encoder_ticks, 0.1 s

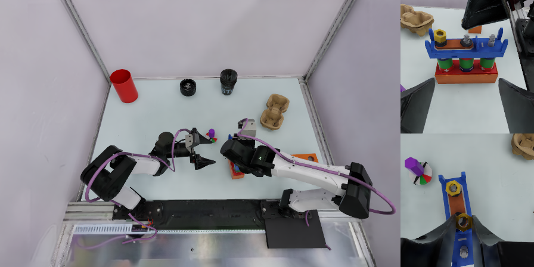R joints 63 69 51 -40 50 49, 221 -122 177, 84 -6 -54, -4 -100 4, 22. L joints -37 87 22 61 47 3, 210 0 153, 11 -99 -4, -99 -11 1, 87. Camera -183 30 969, 51 1 -86, 0 -100 -2
2760,2838,2632,1588,2621,2607,22,1630,3042,2299,2737,2587,2078,87

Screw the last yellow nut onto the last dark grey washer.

2762,2835,2632,1607,2622,2612,8,1630,3042,2299,2737,2587,2078,88
